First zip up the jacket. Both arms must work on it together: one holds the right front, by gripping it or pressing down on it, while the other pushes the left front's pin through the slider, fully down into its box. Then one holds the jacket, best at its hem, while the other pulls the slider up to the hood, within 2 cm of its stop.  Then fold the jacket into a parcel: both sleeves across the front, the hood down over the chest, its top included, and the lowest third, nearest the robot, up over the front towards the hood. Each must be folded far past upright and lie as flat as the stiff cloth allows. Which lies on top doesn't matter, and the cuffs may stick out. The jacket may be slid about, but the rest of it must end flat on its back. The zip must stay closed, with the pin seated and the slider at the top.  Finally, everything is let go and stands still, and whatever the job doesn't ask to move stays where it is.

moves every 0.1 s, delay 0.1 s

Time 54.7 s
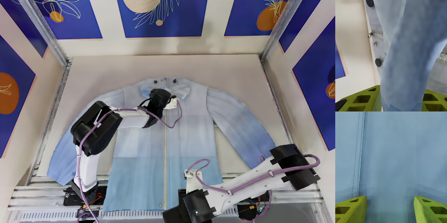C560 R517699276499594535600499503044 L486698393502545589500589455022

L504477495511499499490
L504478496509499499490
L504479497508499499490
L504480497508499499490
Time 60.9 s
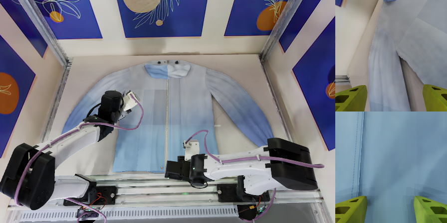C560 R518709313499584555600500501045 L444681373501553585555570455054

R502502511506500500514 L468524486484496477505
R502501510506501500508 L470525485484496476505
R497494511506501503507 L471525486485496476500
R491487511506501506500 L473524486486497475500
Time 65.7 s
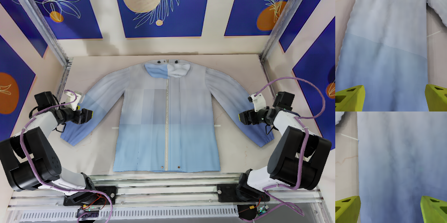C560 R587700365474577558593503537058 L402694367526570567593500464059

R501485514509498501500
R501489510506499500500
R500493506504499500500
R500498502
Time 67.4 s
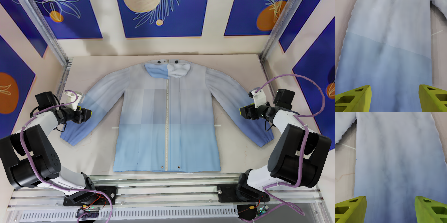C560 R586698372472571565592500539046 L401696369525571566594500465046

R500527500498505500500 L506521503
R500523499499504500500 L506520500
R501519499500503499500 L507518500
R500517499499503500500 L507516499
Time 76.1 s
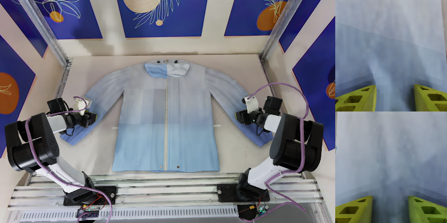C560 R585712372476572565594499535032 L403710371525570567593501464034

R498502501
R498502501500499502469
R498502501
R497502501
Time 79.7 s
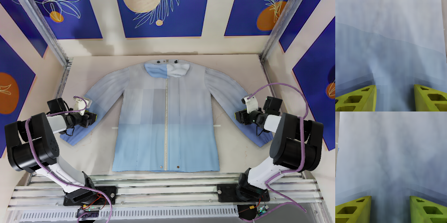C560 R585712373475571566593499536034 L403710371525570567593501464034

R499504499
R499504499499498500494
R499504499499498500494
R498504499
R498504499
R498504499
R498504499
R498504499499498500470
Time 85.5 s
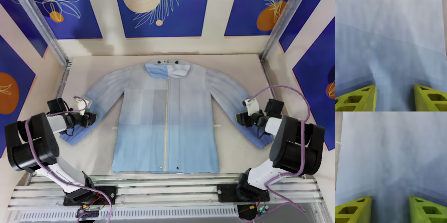C560 R585711370475570566593498538033 L403710371525570567593502464034

R500504499
R500504499
R500504499
R501504499
R501504499
R501504499
R500504499
R500504499
R500504499
R501504499
R501504499
R501504499
R500504499
R500504499
R500504499
R500504499499500500493
R500504499499500500493
R501504499499500500494
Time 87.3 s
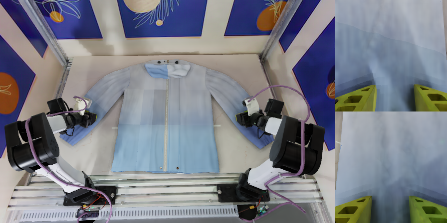C560 R585711370475570566593498538033 L403710371525570567593501464034

R501504499499500500504
R500504499
R500504499499500500490
R500504499
R500504499
R500504499
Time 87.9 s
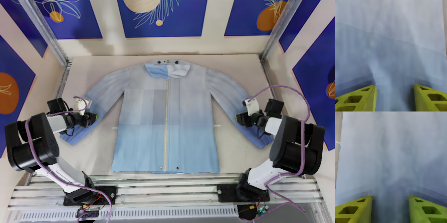C560 R585711370475570566593498537032 L403710371525570567593501464034

R500504499
R500504499
R500504499
R501504499
R501504499
R501504499
R500504499
R500504499
R500504499
R500504499
R500504499
R500504499
R501504499
R501504499
R500501499
R500499500
R500499500499499500514
R500499499499499500514
R500499499499500500511
R497500499
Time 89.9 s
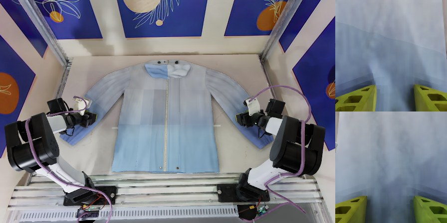C560 R586711370476570567593497537043 L403710371525570567593501464034

R497500499
R497500499
R498491504501499500500
R499482509504499498500
R499477509503499499500
R499472509503499499500
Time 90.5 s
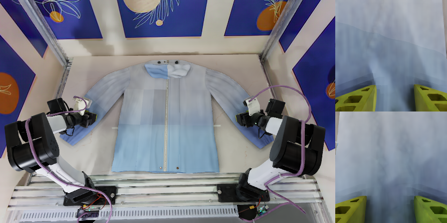C560 R586711370476571566593497537044 L403710371525570567593501464034

R500476502502500500500
R501478497502500501500
R501479499504500501500
R502481500506499501500
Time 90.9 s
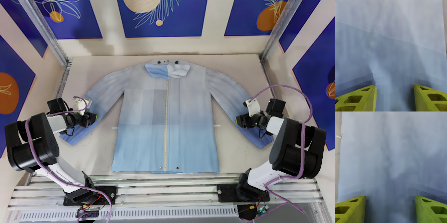C560 R586711367476575562593500537045 L403710371525570567593501464034

R502483501507499501500
R502486503507499501500
R503489505506501501500
R503489506506501501500
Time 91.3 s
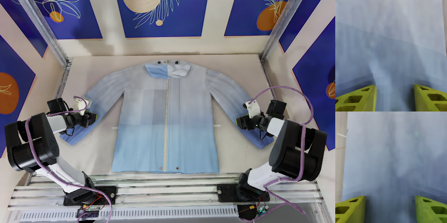C560 R585711365474575561592499540045 L403710371525570567593501464034

R503488506505502502500
R503491506505502502500
R503494506505502502500
R503497506505502502500
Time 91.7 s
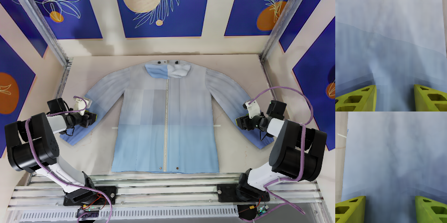C560 R585711365474574562592498540045 L403710371525570567593501464034

R503500506504502502500
R503503506503503502500
R502503505502503502500
R502503504501503502500
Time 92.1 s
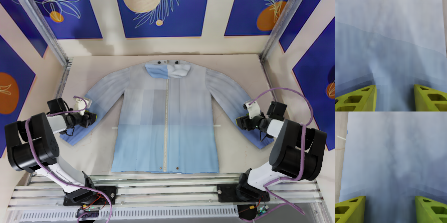C560 R586712365474572564591497541045 L403710371525570567593501464034

R503503503500503501500
R504503503500504501500
R504503503500504501500
R504503503500504501500
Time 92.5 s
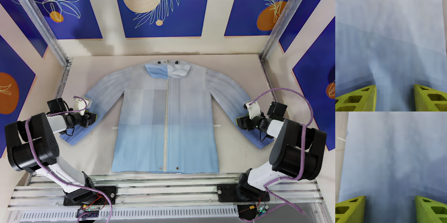C560 R586712365473571565591497541045 L403710371525570567593501464034

R504503503499504501500
R503503503499504501487
R504503503499504501487
R504503502499504501492
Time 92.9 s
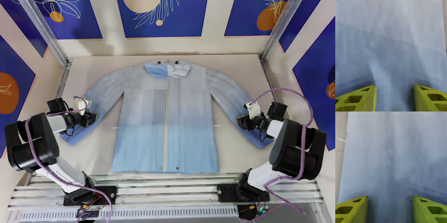C560 R586711366474571565591497540038 L403710371525570567593501464034

R502503501499503502500
R502503501499503502500
R502503501499503502500
R501503501499502501492
R501503501499502502493
R501503501499502502493
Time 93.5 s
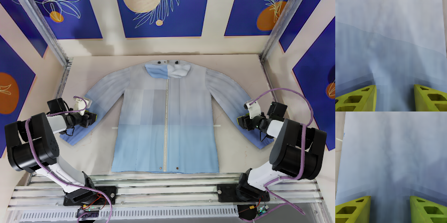C560 R586712366474571566592497540035 L403710371525570567593501464034

R502503501499503502490
R501503501499502502490
R501503501
R501503501
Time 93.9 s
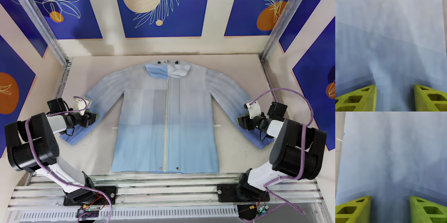C560 R586712366474571566592497540034 L403710371525570567593501464034

R500503501
R500503501
R500503501
R501503501499502501490
R501503501
R501503501499502501490
R502503501499503501490
R502503501499503501490
R502503501499503501490
R502503501499503501490
R502503501499503501490
R502503501499502501490
R502503501499503501490
R502503501499503501490
R502503501499503501490
R502503501499502501490
R497490506503501499490 L502493502502501501490
R493477510506499496490 L504485505504502503490
R487466512507497491490 L506482504504502505490
R481456513509496486490 L508478504504502507490
R478451514509495483490 L510474504505503509490
R476448516509494482490 L513471505505503508490
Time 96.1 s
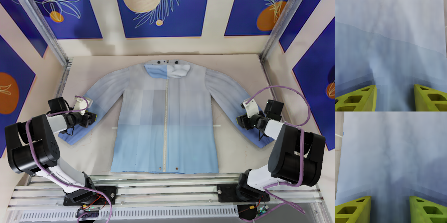C560 R585709365484575565591486539034 L402709371520572566593507464034

R473450517508493482490 L516468507506504509490
R471450518508492482490 L519465509508505509490
R468451518508492481490 L522461512509506510490
R467452517507491481490 L525459513510508510490
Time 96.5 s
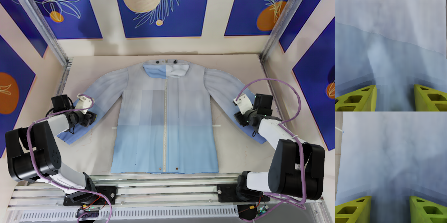C560 R583702366503578563585465540034 L403705369508576564592519466034

R465454517506491480490 L527458514510509511490
R464457516506491480490 L530457516510510511490
R463460515505491479490 L533457517510511512490
R463463514504491479490 L535457517509512513490
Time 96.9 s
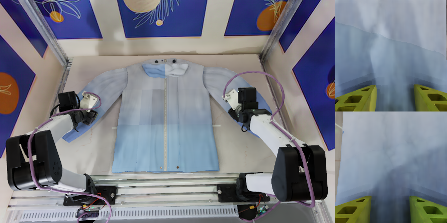C560 R579695368521575562574446540034 L404701369496577564589532468034

R463468514503491479490 L536459516509512513490
R462472513502492479490 L536462514507512513490
R462475512501493478490 L536465512506511514490
R462477511501494478490 L535467510505511514490
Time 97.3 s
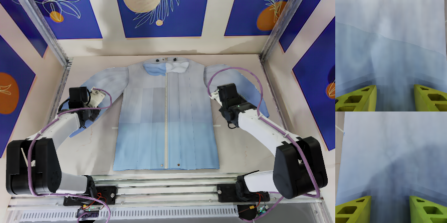C560 R572687371543564564552425540034 L409693371481573565580550467034

R463481509500495478490 L535470509504511514490
R464484508500495479490 L534473507503510514490
R466486505500496480490 L534475506502510515490
R468488503501496480490 L533477506501509515490
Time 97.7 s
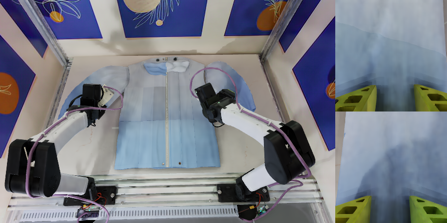C560 R564682372558549565527413541034 L415687372467567566568565467034

R470491501501496481490 L531480506501508515490
R471492501501495482490 L529482507500508514490
R472494502501495483490 L527484506500507514490
R473494503500494484490 L524485505499506513490
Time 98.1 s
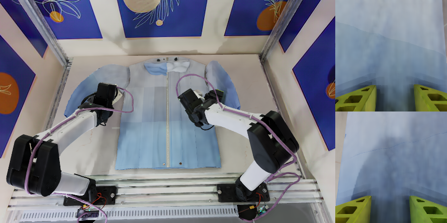C560 R558680372565534568505409541034 L421683372457561567556576467034

R472495504500493484490 L521486504499505513490
R472496504499492485490 L519487504499504513490
R471498506499492485490 L515488503499503513490
R471500506499491485490 L513489502499502512490
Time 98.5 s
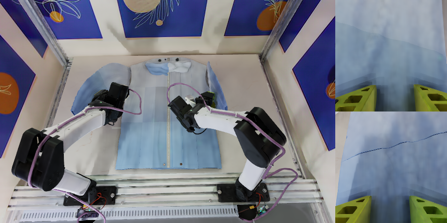C560 R551680371567521571483411542034 L426680373450555567544583465034

R472500507499492486490 L510490502500502510490
R475500508498493489490 L508490502500501508490
R478499510499494492490 L505491501500501507490
R483496510500495496490 L503492502500501505490
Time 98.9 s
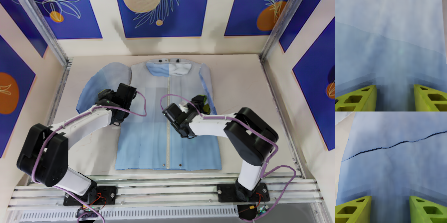C560 R544682370564510576463417542034 L429679373445549568535587465034

R484496510500496498490 L502492501500501504490
R485495510500496498490 L501492501500500504490
R485496510501496498490 L500492501500500504490
R486496509501496498490 L499492500500500504490
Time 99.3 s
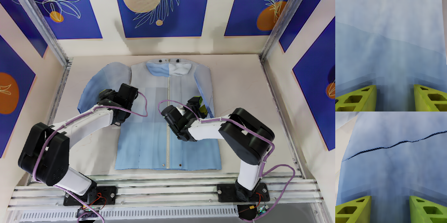C560 R541683371561507579454422543034 L430679373444548568533588465034

R486495509501496498490 L499492500500499504490
R489493509502498501490 L498492500500499504490
R493491509504499503490 L498493500500499504490
R496489508505500505490 L498494499
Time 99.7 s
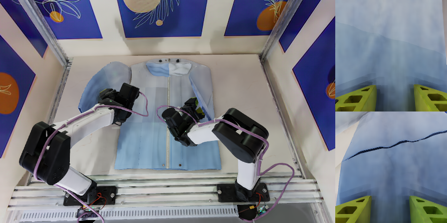C560 R538685371558506581445429544034 L431678373443547568531588465034

R497489508505500506490 L498494499
R498488508506501507490 L497495499
R498488507506501508490 L497496500
R498488507506501508490 L497497500
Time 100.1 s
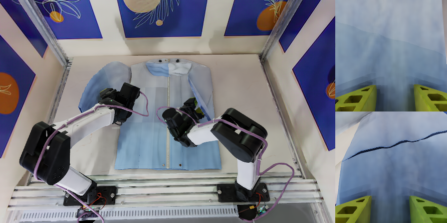C560 R537685371557506582444430544034 L431677373443546568530589465034

R499488507506501508490 L497497500
R499489506506502507490 L498498500
R500491504505502506490 L498499501
R500493502504501505490 L499499501
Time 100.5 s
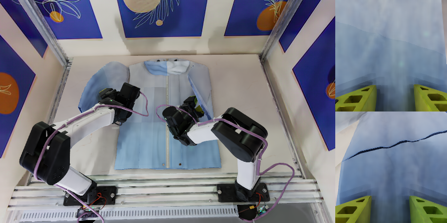C560 R537684373557506582445428544034 L430677373442546567529589465034

R499495499503500503490
R499497498 L502500501
R499497498 L502500501
R499497498 L502500501
